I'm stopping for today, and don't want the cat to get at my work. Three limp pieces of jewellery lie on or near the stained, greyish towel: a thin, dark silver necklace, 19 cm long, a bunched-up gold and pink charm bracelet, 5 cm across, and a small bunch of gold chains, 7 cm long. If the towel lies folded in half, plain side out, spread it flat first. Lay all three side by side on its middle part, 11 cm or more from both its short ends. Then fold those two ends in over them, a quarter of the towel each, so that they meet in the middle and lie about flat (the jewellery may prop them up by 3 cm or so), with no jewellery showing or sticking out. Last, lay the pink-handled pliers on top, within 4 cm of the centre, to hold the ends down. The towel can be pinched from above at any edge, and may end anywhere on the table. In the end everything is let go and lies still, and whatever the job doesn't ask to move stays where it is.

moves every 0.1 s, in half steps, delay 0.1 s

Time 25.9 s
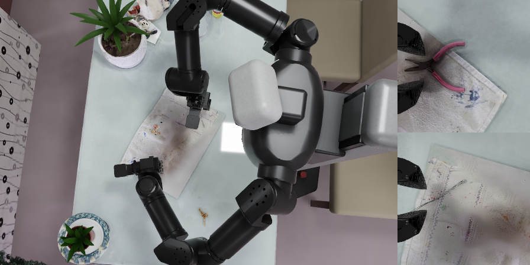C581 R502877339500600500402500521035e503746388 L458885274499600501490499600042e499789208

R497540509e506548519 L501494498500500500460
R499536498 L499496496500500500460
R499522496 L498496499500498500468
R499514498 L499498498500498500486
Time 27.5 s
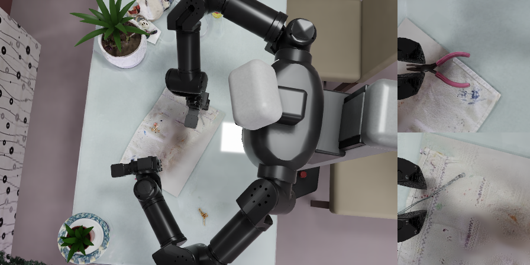C581 R501886341500600500403500523035e504756391 L459872274500600500490500599013e499783204

hold
hold
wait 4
R498504501 L502500480500514500490
R498508501 L504500459500528500490
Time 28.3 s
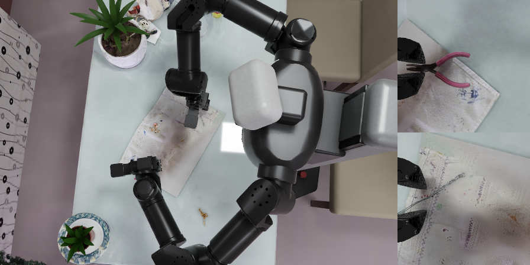C581 R501886341500600500403500523035e504757391 L459871274500600501493499600013e498781204

R498508501 L502502426498546501490
R498508501 L505500406498558501490
R498508501 L504500396498562501490
R498508501e505518509 L504500396498562501490
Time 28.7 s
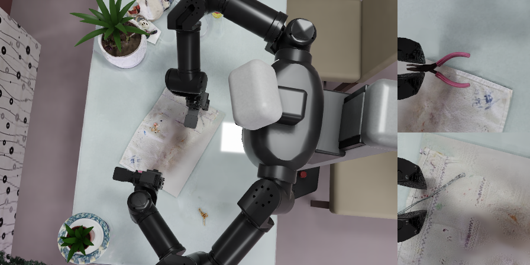C581 R501886341500600500403500523035e504757391 L461871259500600501530499596013e500776199

R498508501e507518510 L506498398498562501490
R500508500 L506494402500562500490
R500508500 L506504417500558500490
R498508501 L508516424500554500490
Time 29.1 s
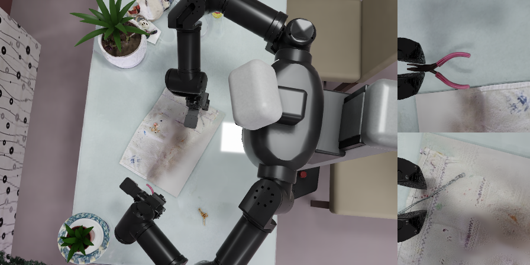C581 R501886341500600500403500523035e505758392 L461872239500600501568500573013e504771193

R498508501 L514542452499534498490
R498508501 L513562475498516499490e510512497
R498508501 L513556494
R498508501 L510544499
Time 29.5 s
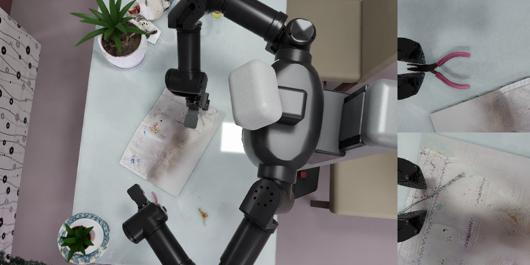C581 R501886341500600500403500523035e505759392 L462880231499600500581500559013e507771190

R498508501 L502526499
R498508501e507516508 L504514499
R498508501e507516508 L502506501500500500522
R500508500 L502504501500500500522
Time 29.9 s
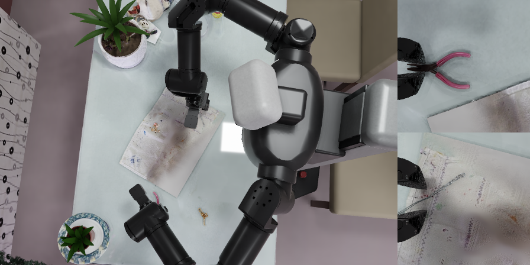C581 R501886341500600500403500523035e505759393 L463884231500600500581500558014e507773191

R498508501 L502504499500500500519
R498508501 L502504499500500500508
R498508501
R498508501
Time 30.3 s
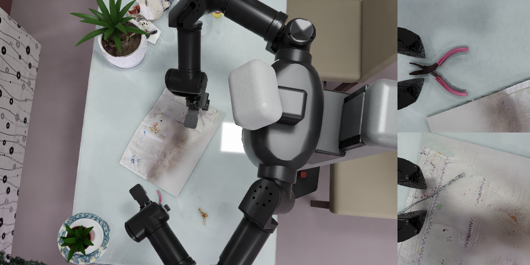C581 R501886341500600500403500523035e506760393 L463885231500600500581500558034e507773191

R498508501
R498508501
R498508501
R498508501
R498508501
R498508501
R498508501
R498508501
R498508501
R498508501
R498508501
R498508501
R498508501
R498508501
R498508501
R498504501 L500476500
R498500501 L500452500
R500498500 L508422500500498500516
R500494500 L521408502501496502516
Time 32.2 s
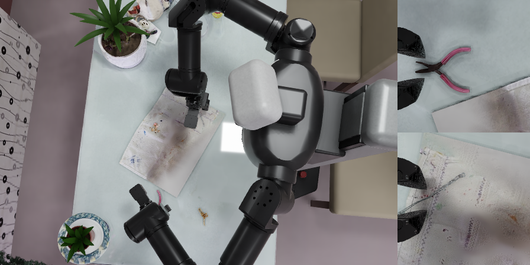C581 R501886341500600500403500523035e506760393 L465879231501600500581499559035e508771189

R500494500500500500465 L561438500501496502513
R501496502500500500465 L598474499501496502505
R499498502500500500474 L629504496
R501500504500500500492 L632514495499498498500
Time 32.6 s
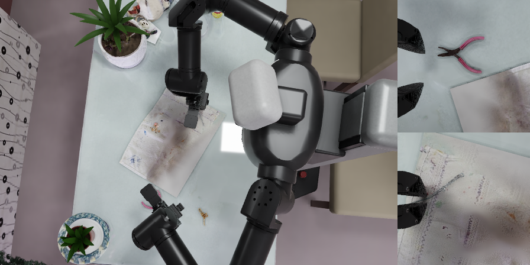C581 R501885341499600500403499523006e506759394 L479869232499600500579500562049e516765183

L629518496499496496500
L620516497
R502488501 L589510498
R501478502 L566508497501500498500
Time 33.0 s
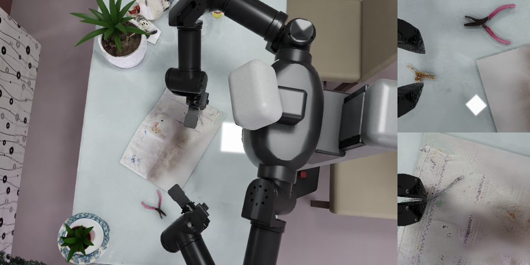C581 R502885341500600500403500523003e506759394 L501872231499600500577500563049e527761177

R496458499 L529504499
R494442500 L516500499
R493430496 L504498501
R493424496e510460518
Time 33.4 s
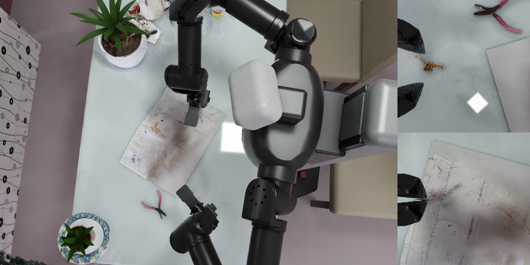C581 R503877342501600500403501523003e507754396 L507873231500600500577500563049e530759176

R491426497e512462517
R493432496
R493450498
R493464498
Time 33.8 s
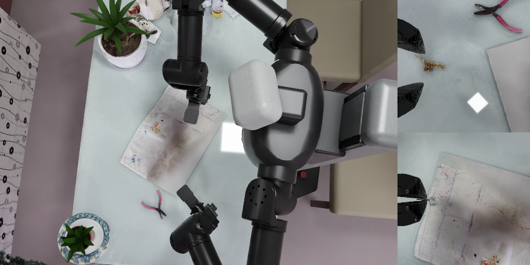C581 R502863341500600500403500523003e508746399 L507872231500600501577500563049e530759176

R496482499
R493492498
R496498499
R498498501
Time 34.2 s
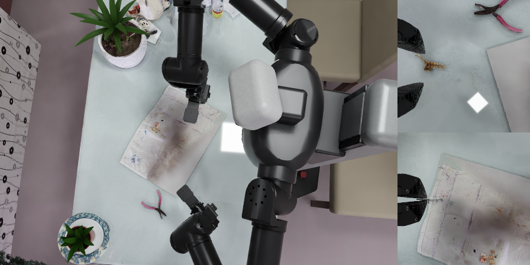C581 R502860341500600500403500523003e509744399 L507872231500600501577500563049e530759176

R496498501
R496498499
hold
hold
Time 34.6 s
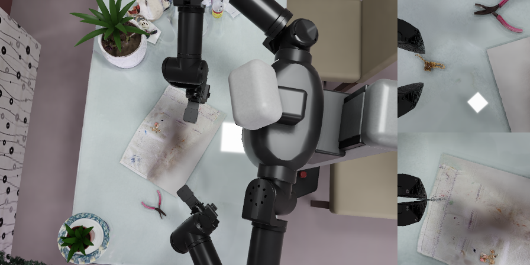C581 R502860341500600500403500523003e509744399 L507872231500600501577500563049e530759176

hold
hold
hold
hold
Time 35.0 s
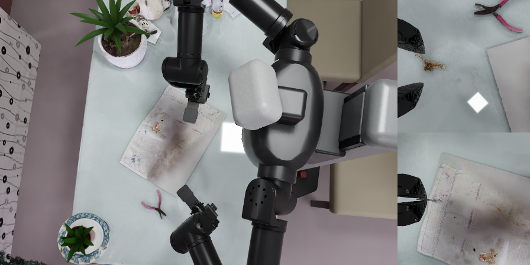C581 R501860341499600500403500523003e509744399 L507872231500600501577500563049e530759176

hold
hold
hold
hold
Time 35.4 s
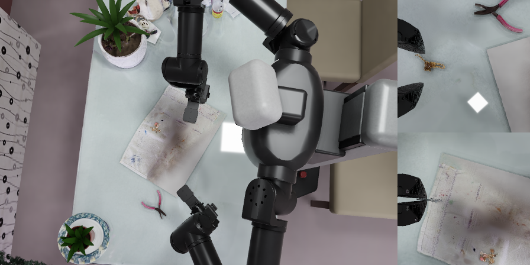C581 R501860341499600500403500523003e509744399 L507872231500600501577500563049e530759176

hold
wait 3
R506498479500518500498 L502518493
R510496457500538500498 L503536489
R513498433500554500498 L509544487
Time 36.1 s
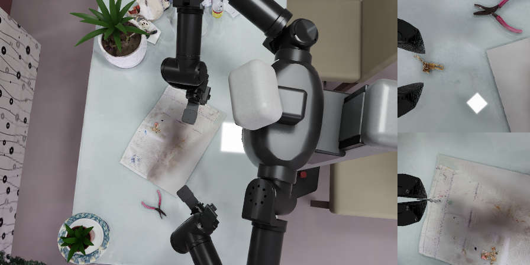C581 R502859338499600500405499532003e508744398 L507874230499600501577500563049e530759176

R513498425500564500498 L510544491
R518500423499566498498 L507542496
R520500427499564498498 L508538500
R520502429499564498498 L504524501
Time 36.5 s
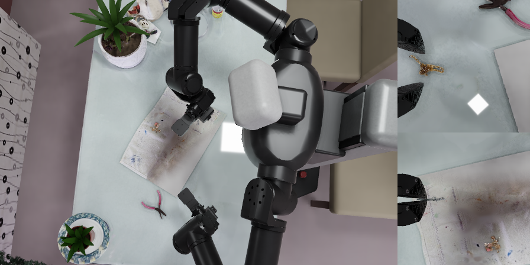C581 R504858323498600500431499572003e504748391 L507883228499600500577500563049e529762177

R522502428499564498498 L504512501
R512514444499556496498 L501506502500500500460
R504524459499546496498e501566491 L502504501500500500460
R478544488499526498498e506558498 L502504499500500500460
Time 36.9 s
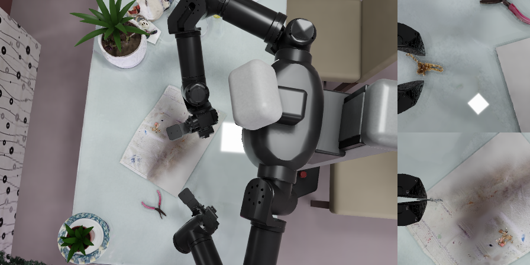C581 R505860310499600500469500595003e503757388 L508885228500600501577500563033e528763177

R466558506498506499498 L500502500500500500477
R449566526 L500502500500500500479
R450568534 L500502500500500500479
R451564538 L500502500500500500479
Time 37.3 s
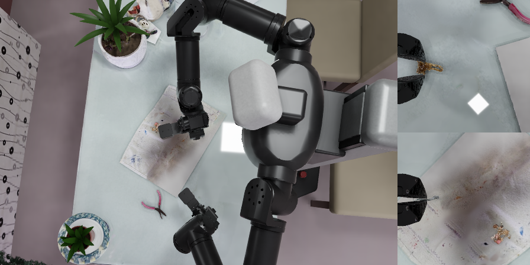C581 R497871311499600498475501597003e504764387 L508885228500600501577500563022e528763177

R448556535e506530498
R450540534e506526500 L500488500
R453526531 L500474500
R447516533 L496454499500500500480
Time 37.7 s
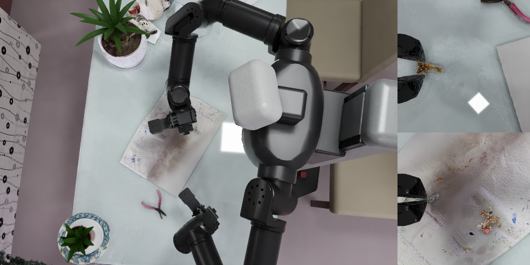C581 R487880317499600499475501597003e504768387 L508883229501600501577499564015e529762177

R445512533 L496442499500500500491
R451508530 L489448499
R458508527 L490460501
R476506518502500499515e504516501 L494478500
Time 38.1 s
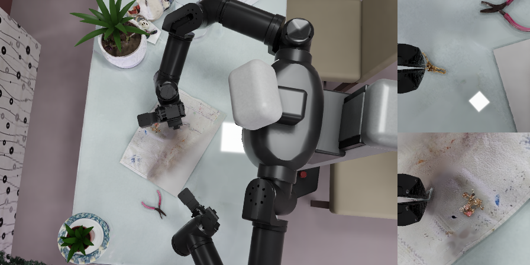C581 R477882323499600499475501597003e504768386 L509873228501600501577498564000e531758175

R492506509502502499515e506520505 L494492500
R503506497499502498512
R502502499500500500506
hold
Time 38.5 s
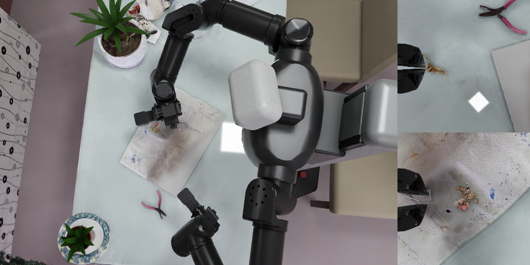C581 R475883325499600500475500597014e504770386 L508872228501600501577499564000e532757175

hold
hold
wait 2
R501478502 L500504500500500500540
R501456502 L500506500500500500540
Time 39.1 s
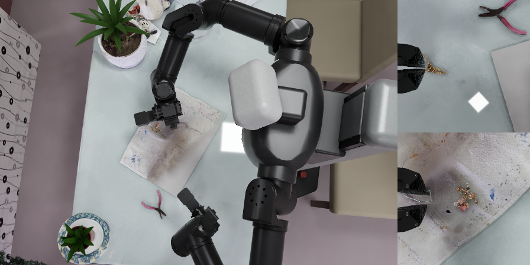C581 R475883325500600500475500597015e504769386 L508872228501600501577499564003e532757175

R489438497 L502504499500500500540
R483432493 L504502501500500500525
R476452491500480500534 L504502501500500500513
R474474491500458500534 L504502501500500500506
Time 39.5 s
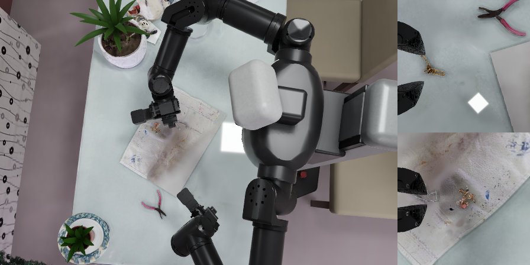C581 R474872324500600500472500596019e504763387 L507872228500600500577500563046e532757175

R470488492501444502526e483490453 L504502501
R469492493501438502511e485494450
R466498485501438502500
R464500486501436502500
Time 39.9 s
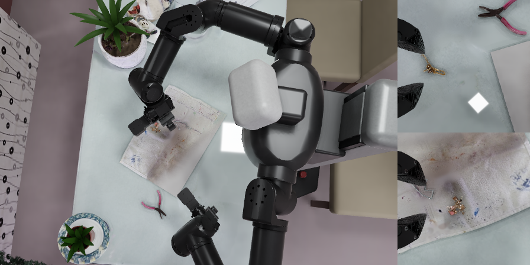C581 R469870323500600500435500576048e500760378 L508872228500600500577500563050e532757175

R462502486501434502500
R464504486500434500500
R471508488502438499500
R469508495504442501500e498494480
